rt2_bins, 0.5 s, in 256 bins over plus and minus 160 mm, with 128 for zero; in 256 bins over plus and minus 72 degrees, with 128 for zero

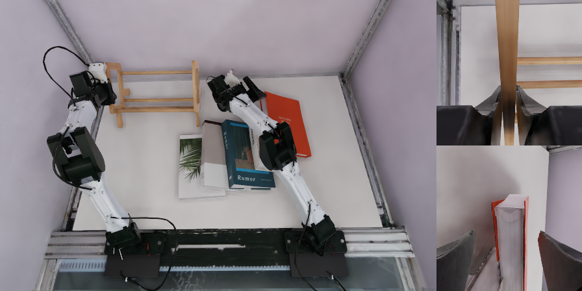R 539 -142 111, 65 -62 -44, 0 -58 82, 69. L 552 445 143, 83 -3 -56, -2 -100 1, 11. Camera -139 -19 965, 48 3 -88, 0 -100 -4

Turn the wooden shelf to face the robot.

0 128 127 128 128 128 128 39 128 128 128 128 128 128 255
